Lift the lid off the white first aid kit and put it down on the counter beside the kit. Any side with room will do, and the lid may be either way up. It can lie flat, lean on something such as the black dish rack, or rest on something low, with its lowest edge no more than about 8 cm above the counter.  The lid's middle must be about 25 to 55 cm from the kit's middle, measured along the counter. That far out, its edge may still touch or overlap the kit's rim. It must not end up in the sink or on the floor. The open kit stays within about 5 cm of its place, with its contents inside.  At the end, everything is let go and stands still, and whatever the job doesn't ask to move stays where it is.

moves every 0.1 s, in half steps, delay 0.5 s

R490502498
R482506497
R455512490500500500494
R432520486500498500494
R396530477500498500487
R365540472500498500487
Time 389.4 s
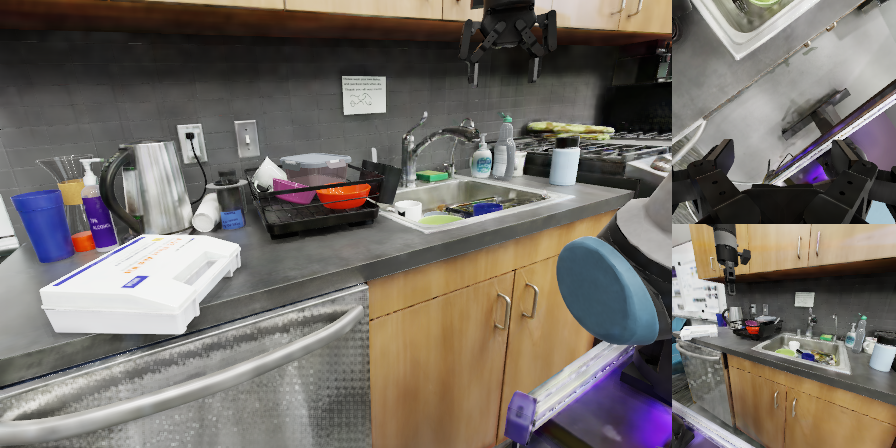C518 R572492407500600499599500483085

R337550466500498500481
R316556460498498501484
R302560456497498500480
R296562454497498500483
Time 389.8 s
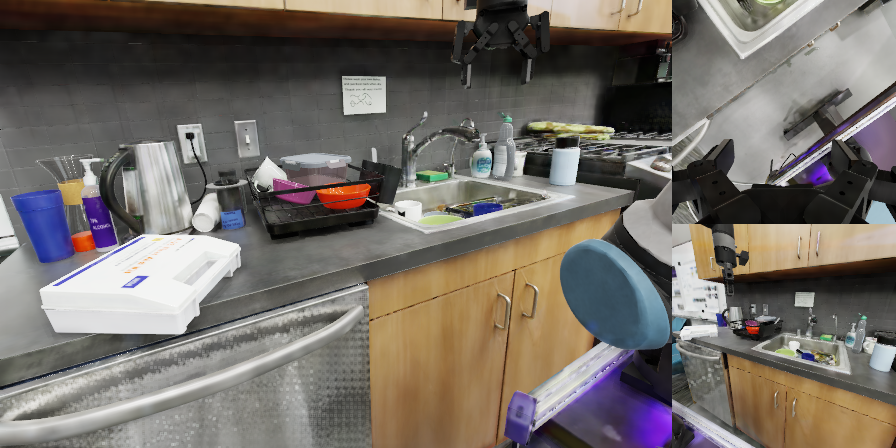C518 R569493406500600500599500483085

R291562452499496498479
R290562450500496500484
R290566450500496500479
R291568452500496500483
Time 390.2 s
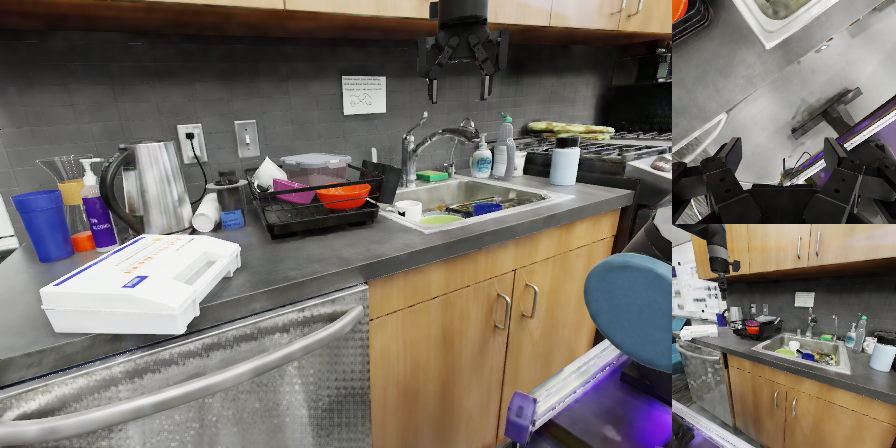C518 R550498403500600500599500484070

R291572452500498500479
R293576454500498500483
R294580455500498500483
R296584454500498500487
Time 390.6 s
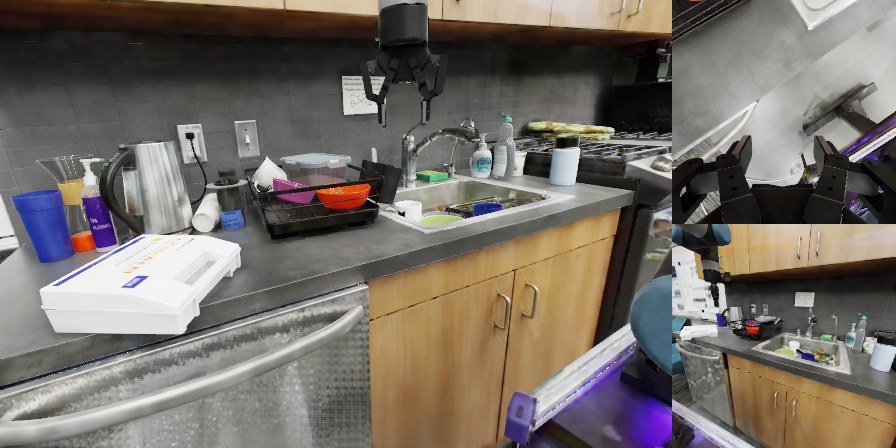C518 R525505398500600500599500485053

R298590454500498500491
R301594454500498500495
R310598455
R318600459
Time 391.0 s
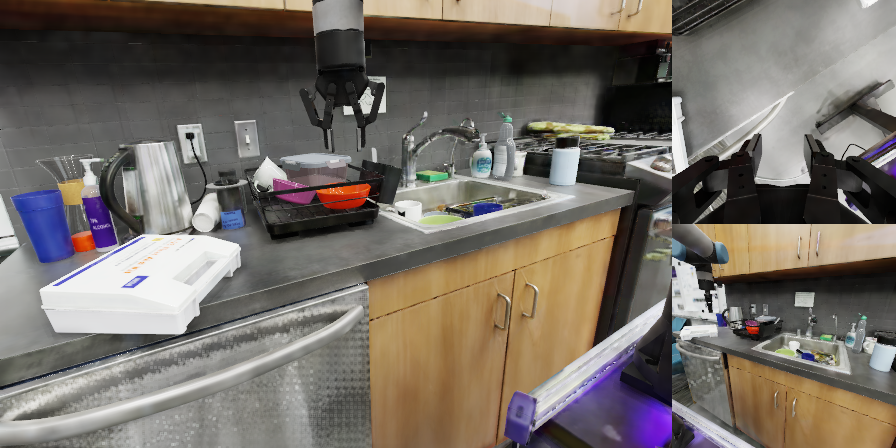C518 R500513393500600500599500487036

R342592462
R362584469
R397568476
R422552481
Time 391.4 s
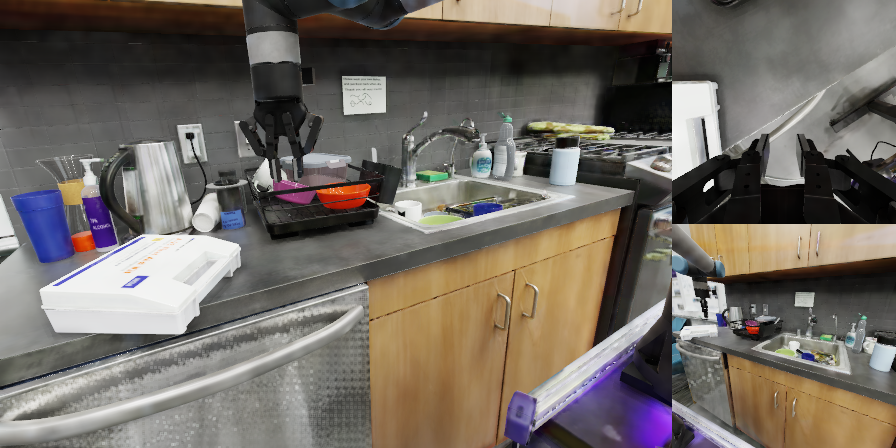C518 R475523388500600500599500487025

R451536488
R472524492
R485516494
R493510495
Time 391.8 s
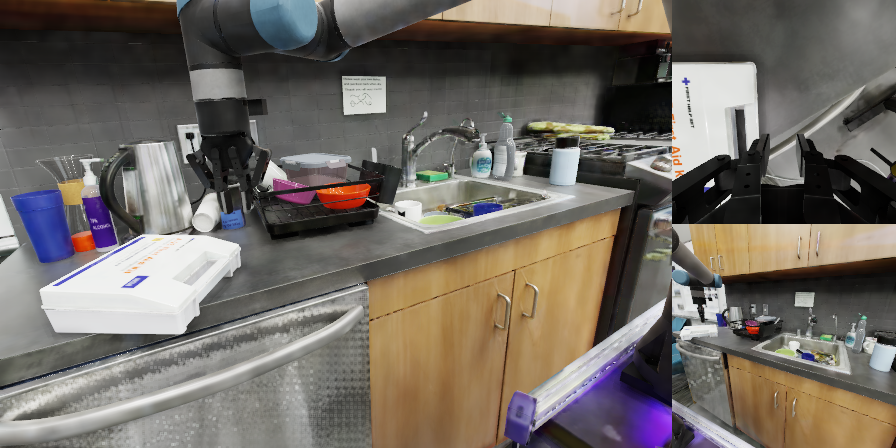C518 R457532384499600500599501488025

R497508497
R499506498
R499506498
R499504498
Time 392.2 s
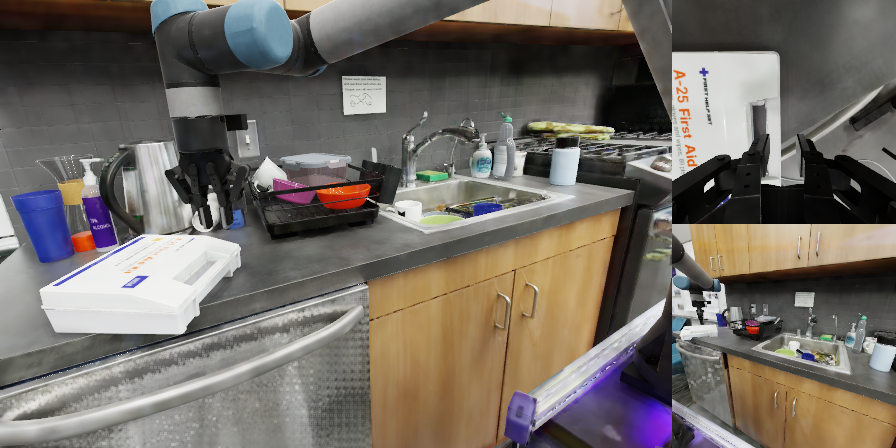C518 R448538382499600500599501488025

hold
hold
hold
hold
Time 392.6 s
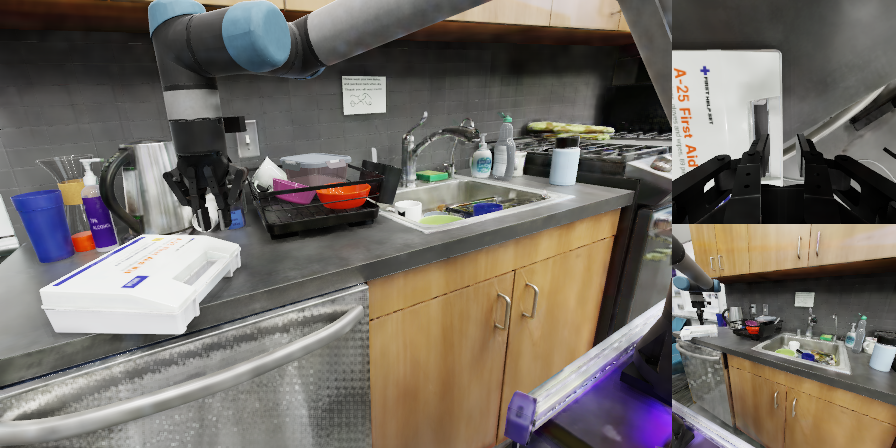C518 R448538382500600500599500488025

R498506494
R494514487
R487536475
R482554463
R483570464500498500500
R487578469
R493572479
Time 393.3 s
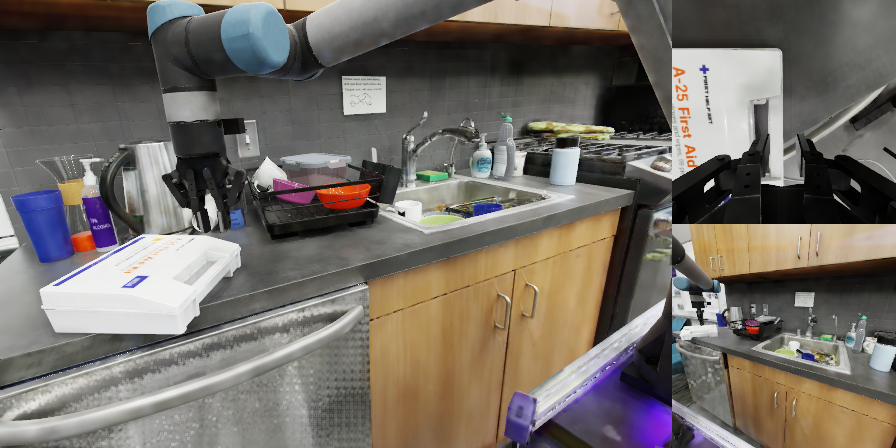C518 R448539381500600500599500488025

R497564487
R499554493
R500548497
R502540499
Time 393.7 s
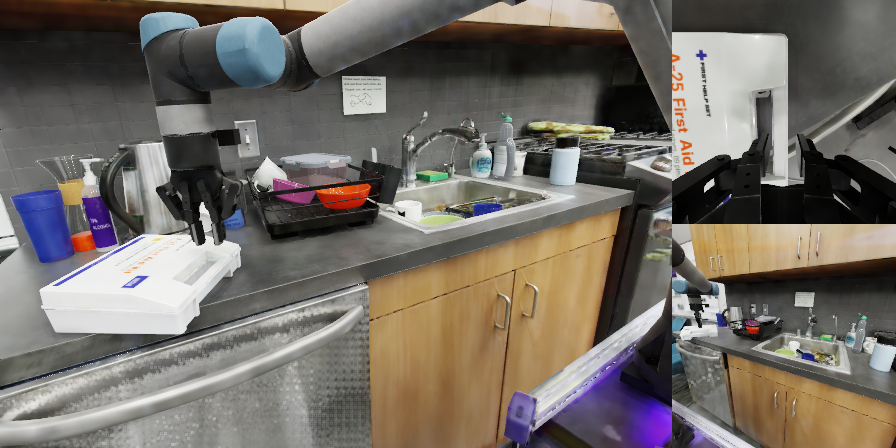C518 R445544378499600500599501488025

R502532499
R504524499
R504516499
R504510499
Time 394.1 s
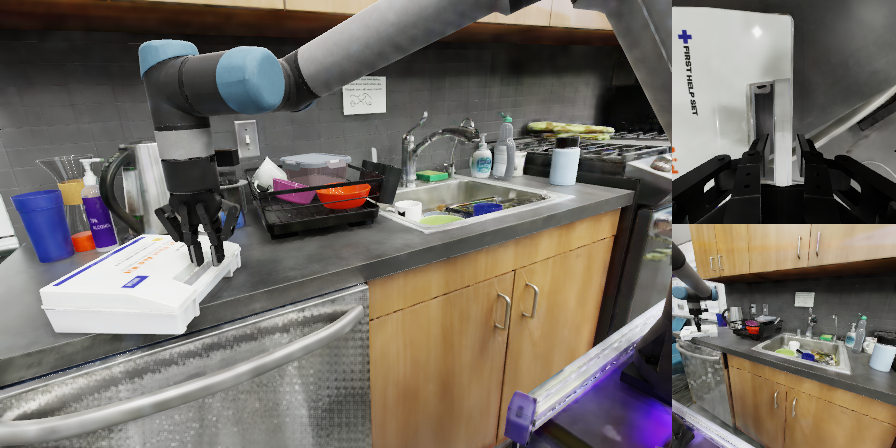C518 R445552376499600500599501489025

R503506500
R502504499
R502504499
hold
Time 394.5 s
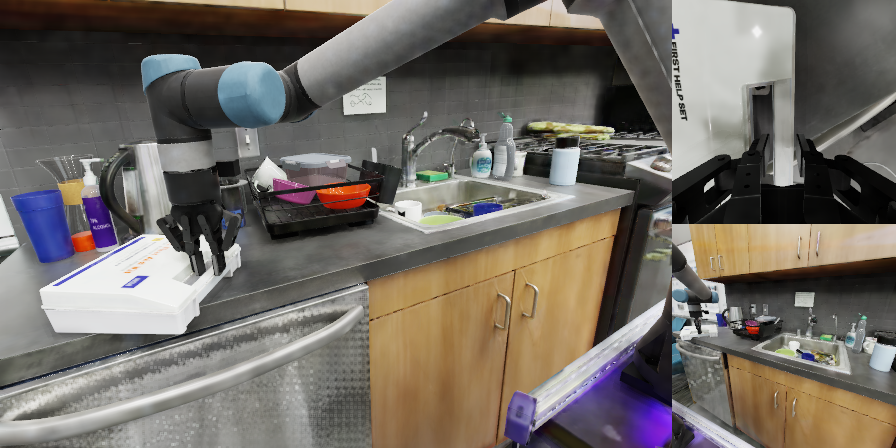C518 R444556376499600500599501489025

hold
hold
hold
hold
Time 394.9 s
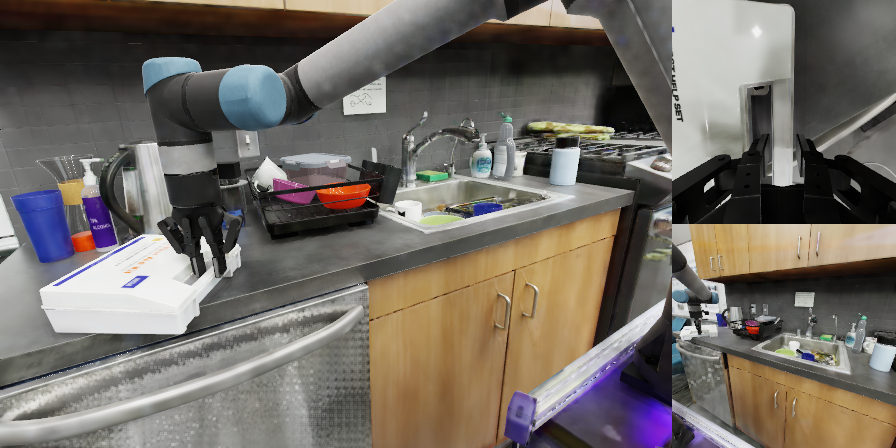C518 R445556376499600500599501489025

R500498500500500500475
R500498500500500500475
R500500500500500500475
hold
R500500500500500500483
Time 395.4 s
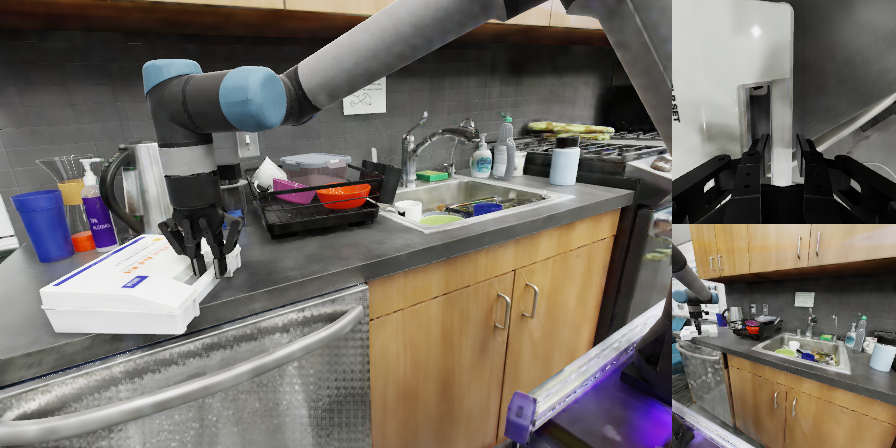C518 R445557376500600500599500489025

R500500500500500500482
R500500500500500500482
hold
hold
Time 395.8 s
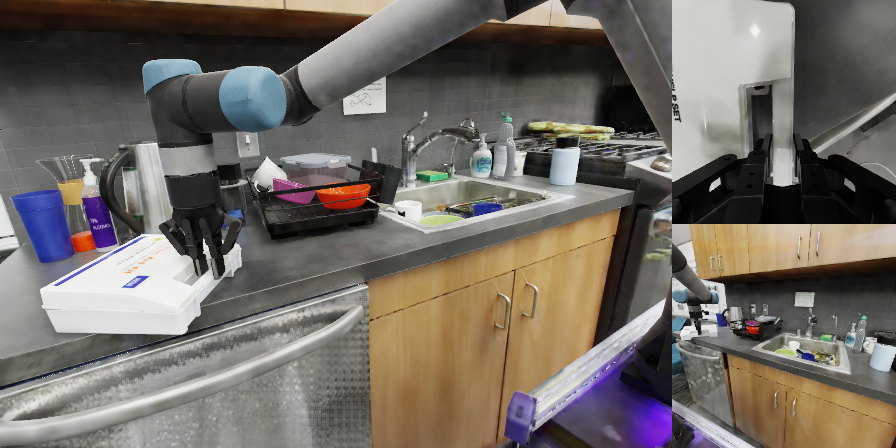C518 R445557376500600500599500489017

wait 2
R500494500
R500488500
R500470500
R500454500
R498438501
R498426501
R498432501
R498440501
R498456501
R498468501
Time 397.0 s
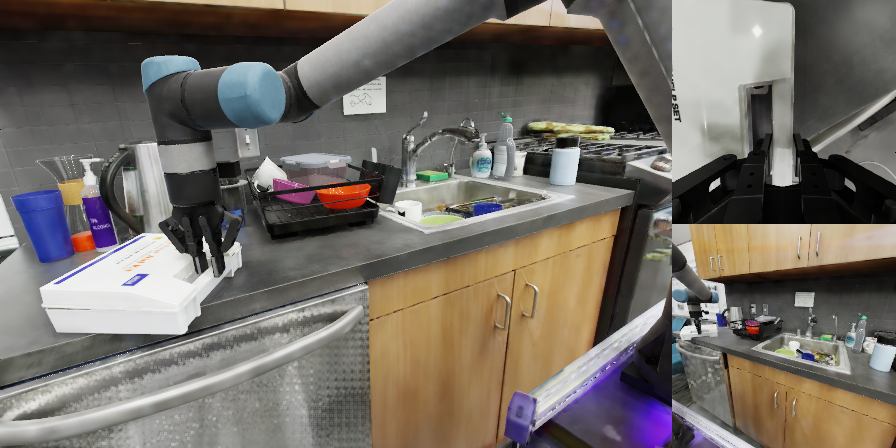C518 R445555376500600500599500489017

R498476501
R497480503
R498484501
R498490501
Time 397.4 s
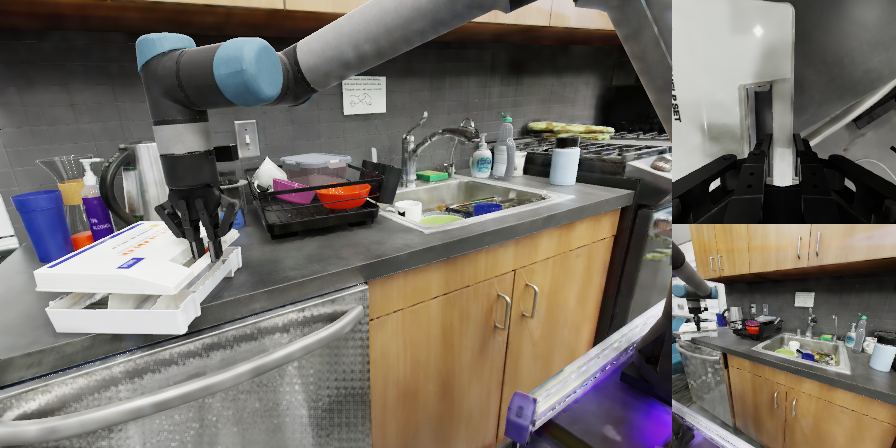C518 R445549376501600500599499489017

R498494501
hold
hold
hold
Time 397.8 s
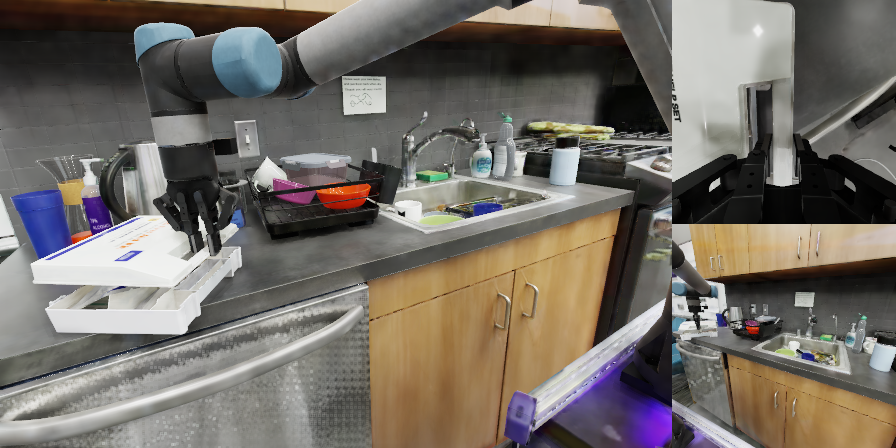C518 R445546376500600500599500489017

R500504500
R500504500
R500504500
R500504500
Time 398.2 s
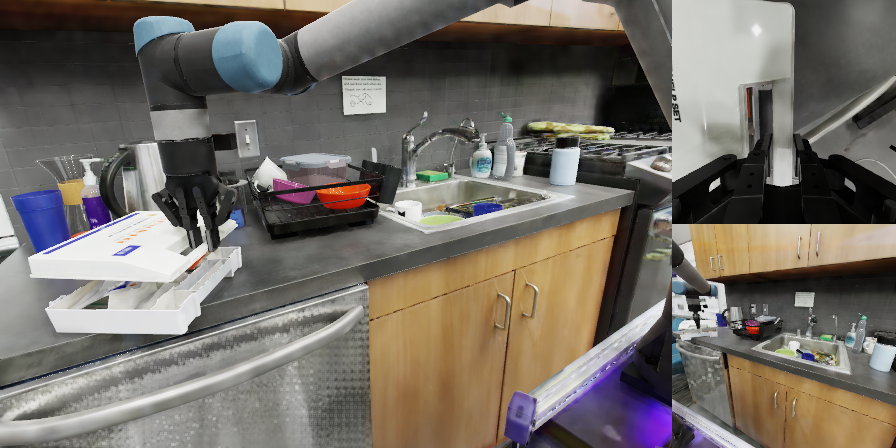C518 R445545376500600500599500489017

R500504500
R500504500
R509504505499496498490
R518504509499494498490
R541504521500486497490
R562502531500480497490
R594498547500470497490
R621496561502464496490
R642496572501460494490
R659496579501458494490
R668496584501458494490
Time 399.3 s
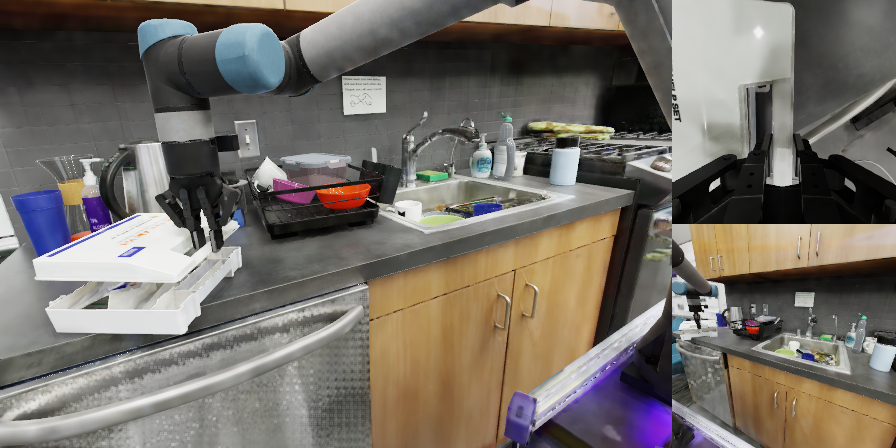C518 R447545377500600500600500491017

R674496585501458494490
R673496583502462496490
R670498583500466497490
R660502578500476497490
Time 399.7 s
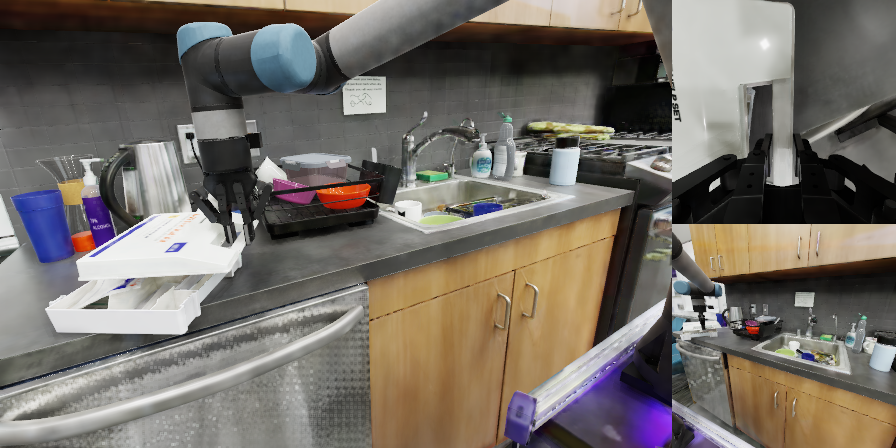C518 R460546384502600500600498505017

R652506574502484499490
R639518567500490500490
R629528562
R610542552
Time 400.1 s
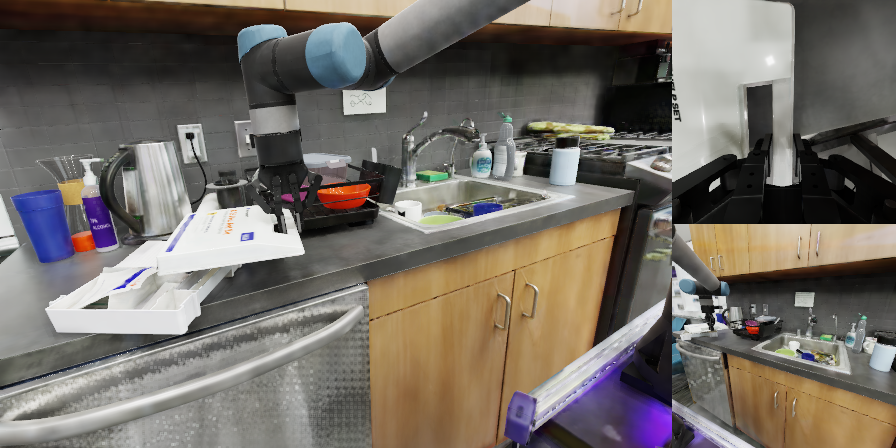C518 R477545393504600501598496521017

R595554546
R576562536
R560566528
R542564520
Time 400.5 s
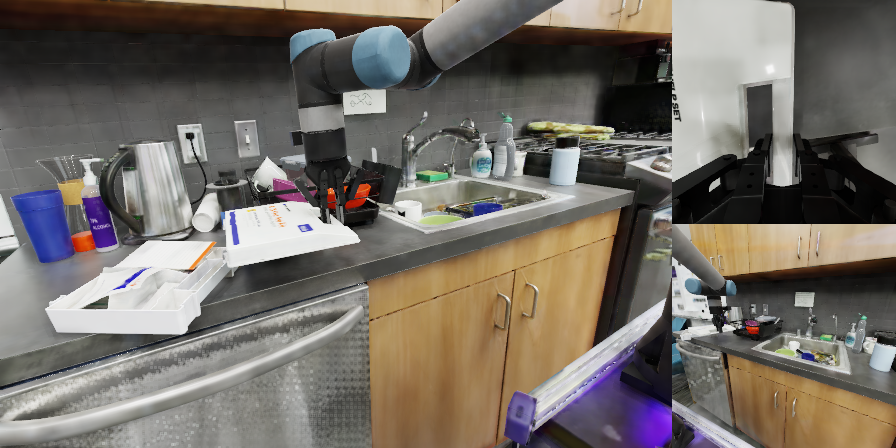C518 R498546403505600501595495531017

R529560513
R518554506
R511548504
R508538501
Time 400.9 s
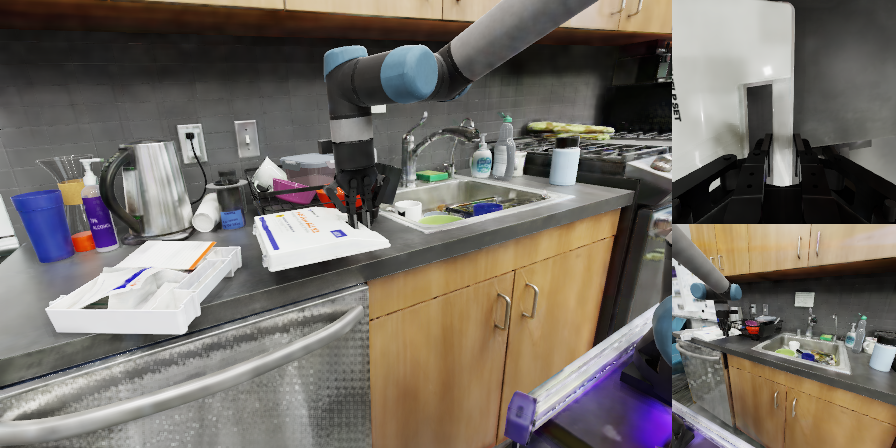C518 R510553409505600501595495532017

R506530501
R504522499
R504514499
R502510499
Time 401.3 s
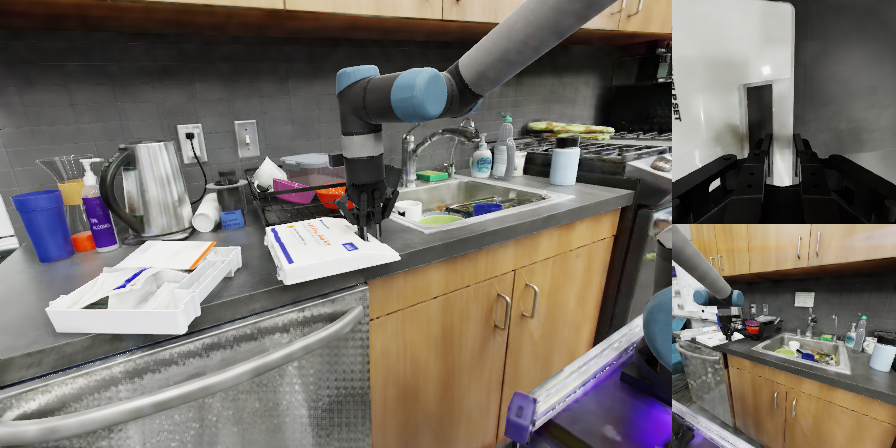C518 R513559411504600502595495532017

R502506499
R502506499
R502504499
R502504499
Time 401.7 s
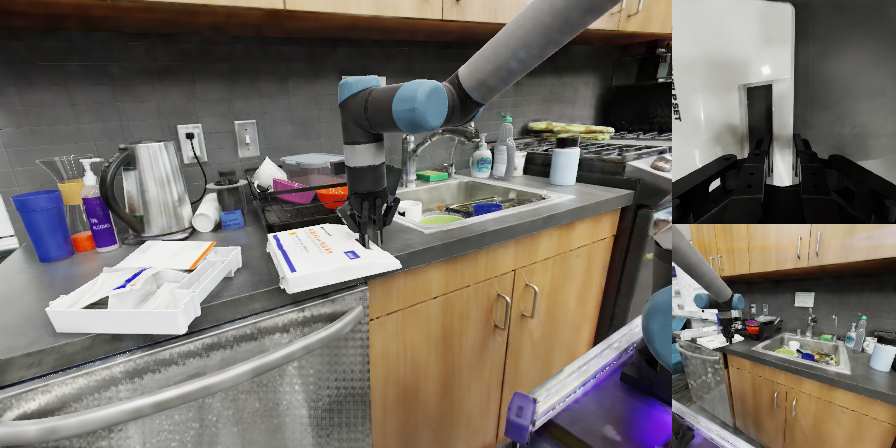C518 R514563411504600502595495532017

hold
hold
hold
hold
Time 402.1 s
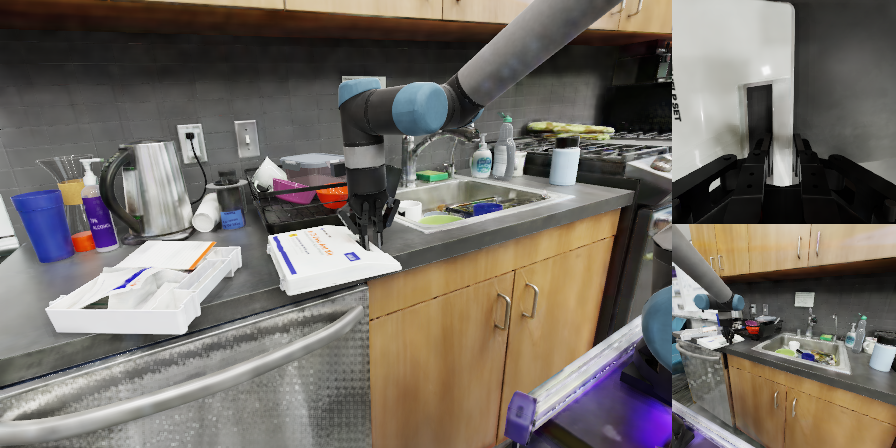C518 R514564411504600502595495532017

R501498502500502500514
R504498502500502500506
R503488500500500500506
R503480500500500500506
R501452502500500500505
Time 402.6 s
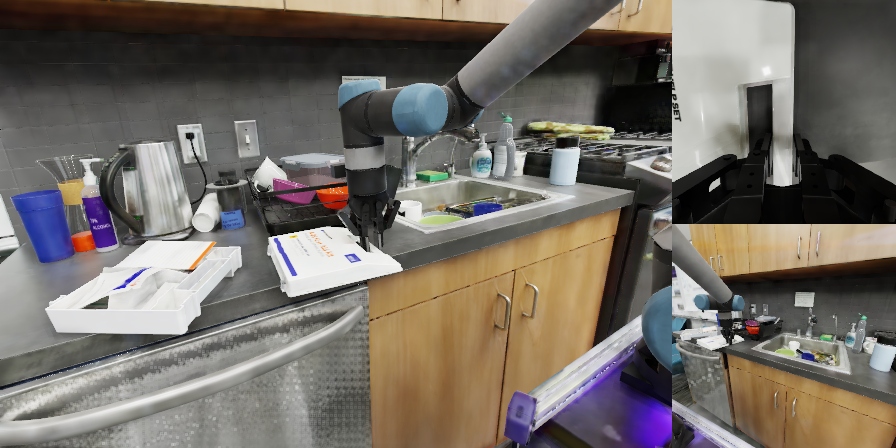C518 R514564411505600501595495532017

R498426501
R498390501502500499540
R498364501503500500540
R498358501501500502540
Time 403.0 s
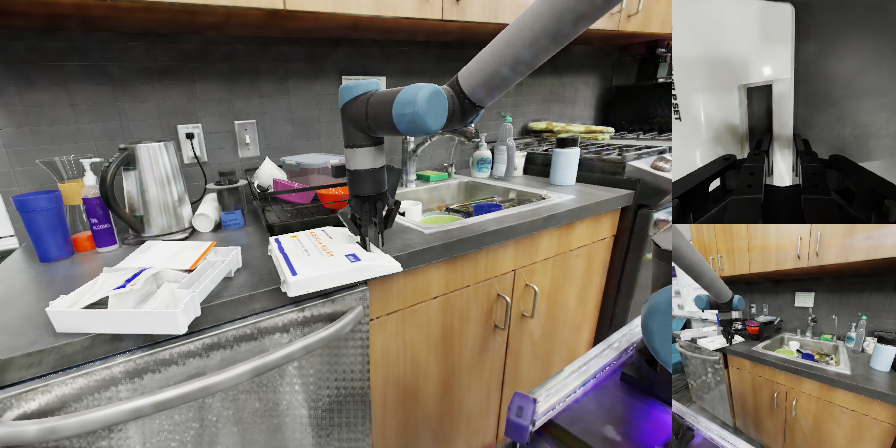C518 R515564411505600501595495531023

R500360500501500502540
R499384498501500502540
R499408498501500502539
R499436498501500502523
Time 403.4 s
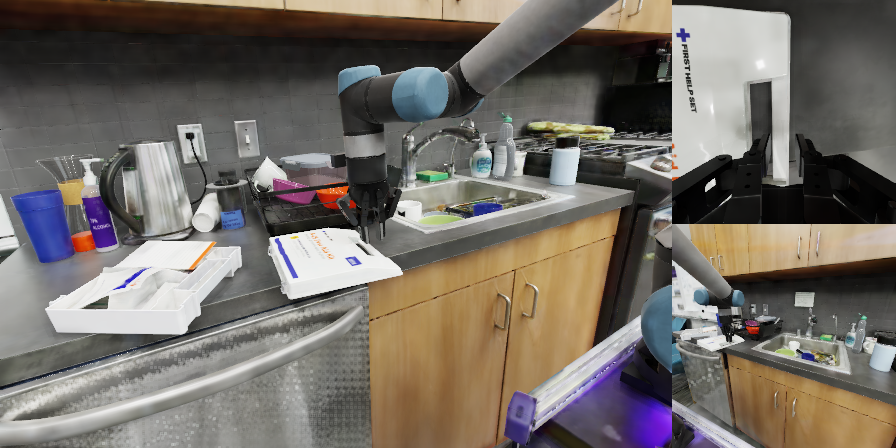C518 R515557411505600501595495531023

R499460498501498502522
R499474498500498500518
R499484498500498500507
R497488500
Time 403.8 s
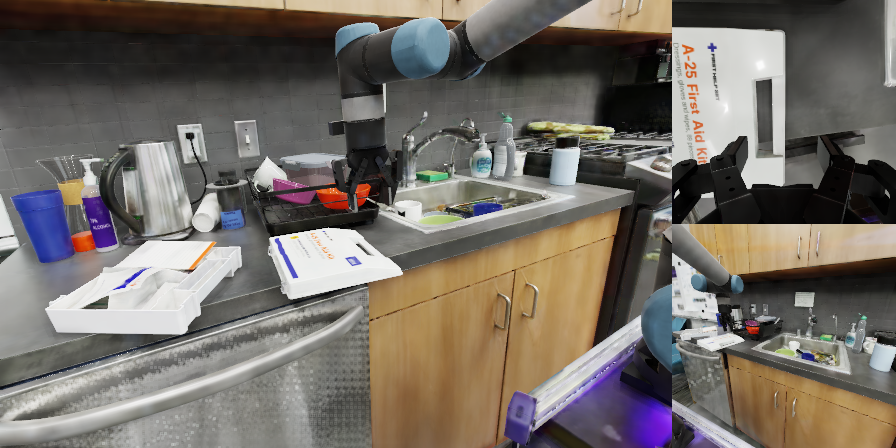C518 R515543411505600501595495531062

R497490500
R498492501
R500494500
R500498500
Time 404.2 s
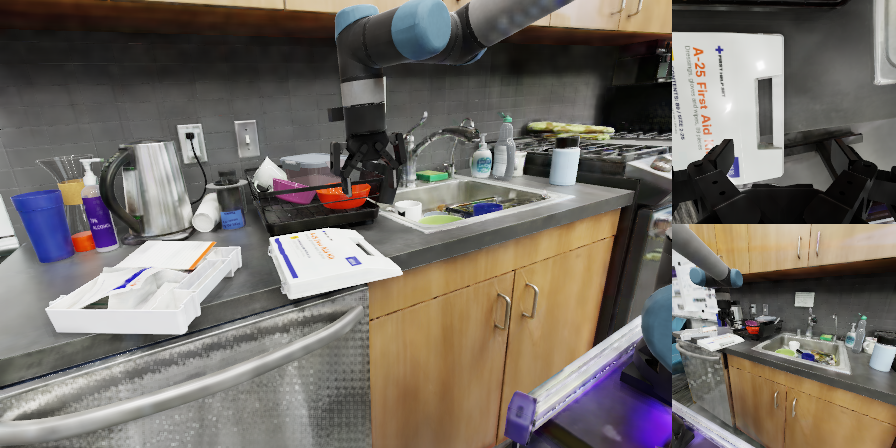C518 R515537411505600501595495531085

hold
hold
hold
hold
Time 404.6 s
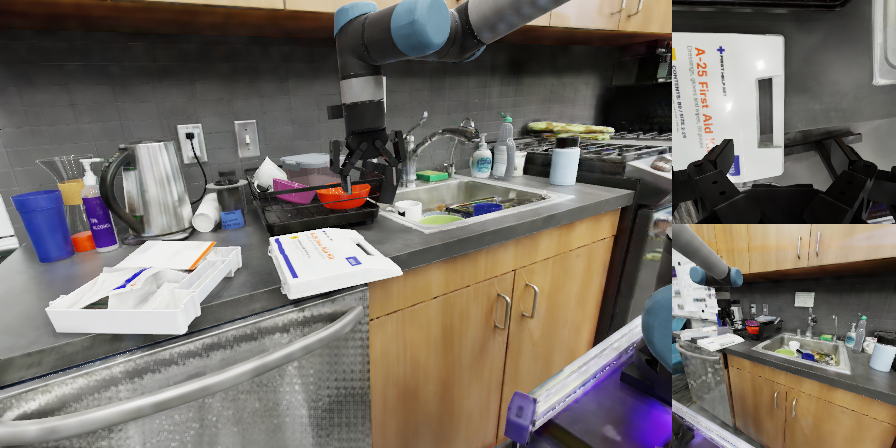C518 R515535411505600501595495531085

hold
hold
hold
hold
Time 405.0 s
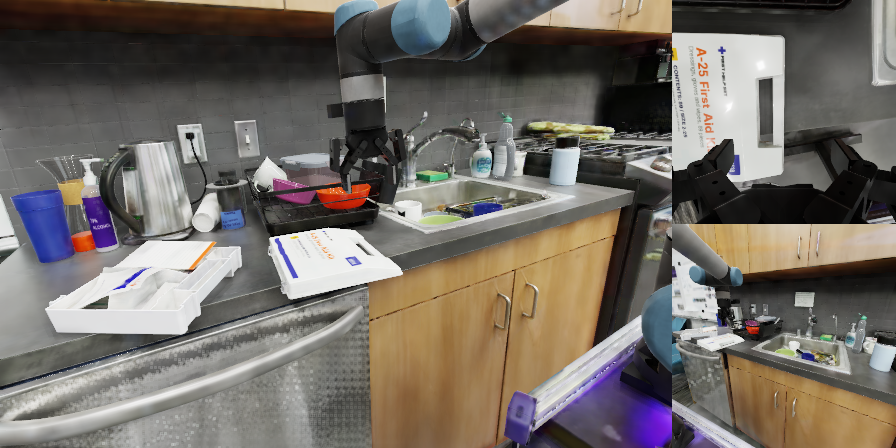C518 R515535411505600501595495532085

hold
hold
hold
hold
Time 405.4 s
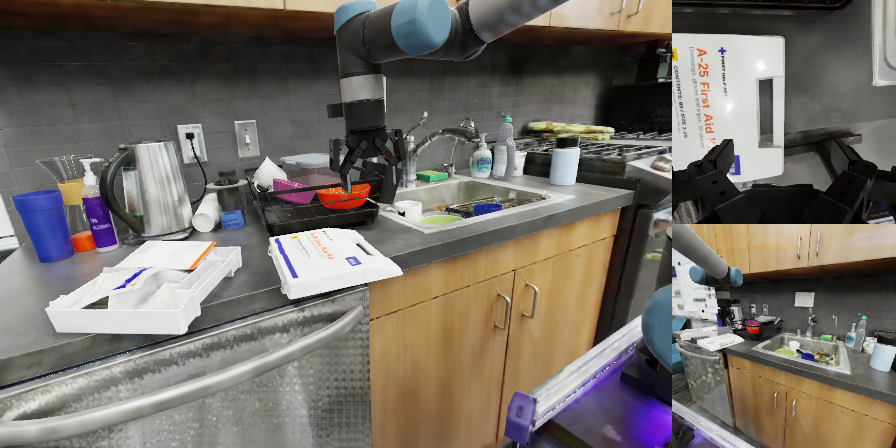C518 R515535411505600501595495532085

hold
hold
hold
hold
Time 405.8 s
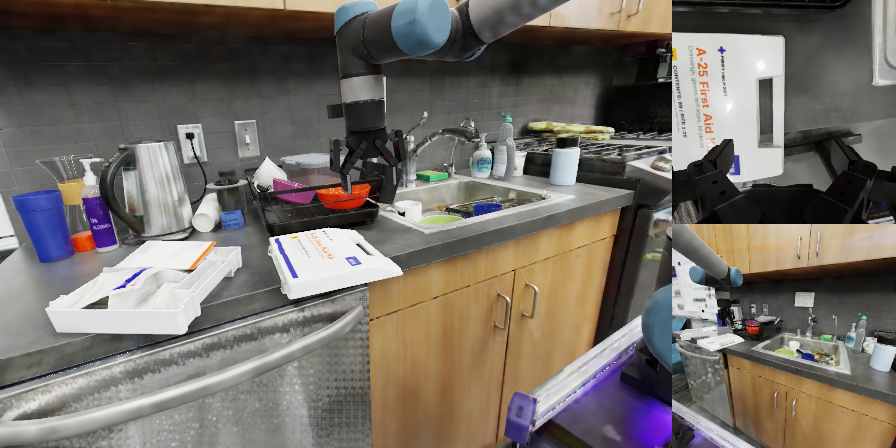C518 R515535411505600501595495532085

done
